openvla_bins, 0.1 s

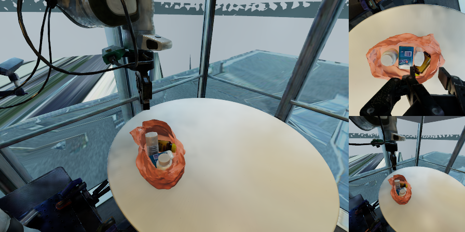R -98 -41 538, -1 88 48, -35 -45 82, 46. Camera 505, 0 -84 -54

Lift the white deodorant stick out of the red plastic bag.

131 134 131 131 133 131 134
